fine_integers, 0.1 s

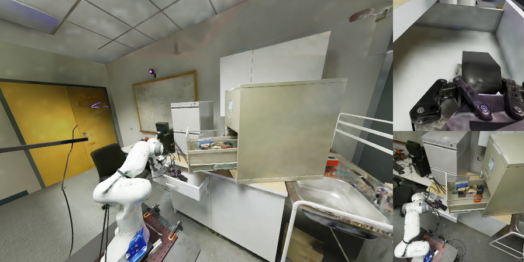R 558 170 -92, 10 -88 -46, -99 -14 6, 51. Camera -168 -561 658, 80 55 -24, 55 -83 -6
55785,16996,-9176,16951,-14160,9704,5085

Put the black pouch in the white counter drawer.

57881,17701,-8752,16836,-14408,10307,7825
